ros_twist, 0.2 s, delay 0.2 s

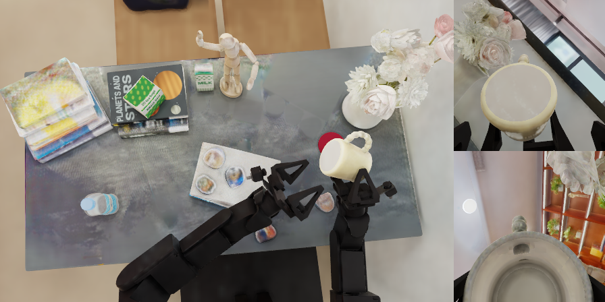R 378 -234 235, 81 7 58, 58 4 -81, 83. L 360 -128 241, 45 -83 34, -66 -5 75, 99. Camera 315 70 1002, 16 -2 -99, -10 -100 0

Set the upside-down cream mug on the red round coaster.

right_twist: {linear: {x: 0.000, y: -0.003, z: 0.000}, angular: {x: 0.01, y: -0.01, z: 0.01}}
right_gripper: {position: 0.042}
left_twist: {linear: {x: 0.000, y: 0.001, z: -0.002}, angular: {x: 0.00, y: 0.00, z: 0.00}}
left_gripper: {position: 0.100}
